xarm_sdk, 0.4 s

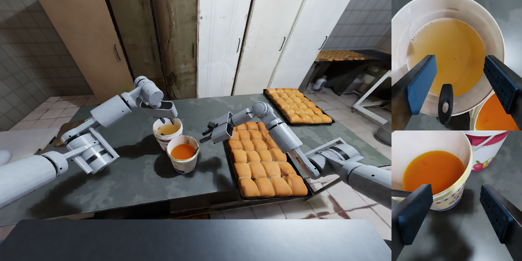R 549 -44 208, 16 68 -72, 96 -27 -5, 49. L 650 159 232, 37 -12 -92, -20 -98 5, 50. Base. Camera 60 0 752, 71 0 -71, 0 -100 0
right.set_servo_cartesian([548.9, -43.6, 207.9, -176.2, -43.9, 71.5])
right.set_gripper_position(447)
left.set_servo_cartesian([650.1, 159.2, 231.8, 176.7, -22.9, -10.1])
left.set_gripper_position(448)
base.move(0.0, 0.0, 0.0)

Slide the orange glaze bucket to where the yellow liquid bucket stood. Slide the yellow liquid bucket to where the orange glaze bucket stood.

right.set_servo_cartesian([548.8, -43.6, 207.8, -176.3, -43.9, 71.5])
right.set_gripper_position(450)
left.set_servo_cartesian([650.0, 159.3, 231.7, 176.7, -22.9, -10.1])
left.set_gripper_position(449)
base.move(12.9, 2.4, 2.2)
